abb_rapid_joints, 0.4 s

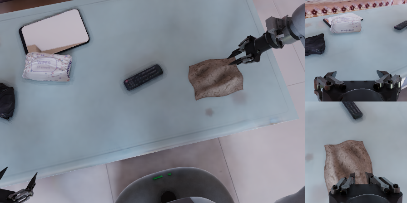R joints -146 -25 123 75 29 -21 -84, 532 -317 75, 9 50 -86, 98 -18 0, 24. L joints 139 -51 -112 -123 -56 30 48, 300 450 91, 74 -30 -60, -38 -92 -1, 97. Camera 183 50 960, 28 -6 -96, -21 -98 0
T_ROB_R: MoveAbsJ [-145.7,-25.2,122.6,75.1,28.7,-20.9,-84.1], vmax, fine, tool0;
T_ROB_R: g_MoveTo 24.4;
T_ROB_L: MoveAbsJ [138.7,-51.1,-112.2,-123.1,-55.6,30.3,47.5], vmax, fine, tool0;
T_ROB_L: g_MoveTo 96.6;

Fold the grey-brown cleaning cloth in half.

T_ROB_R: MoveAbsJ [-141.2,-36.1,113.1,64.4,30.3,-13.6,-86.7], vmax, fine, tool0;
T_ROB_R: g_MoveTo 23.9;
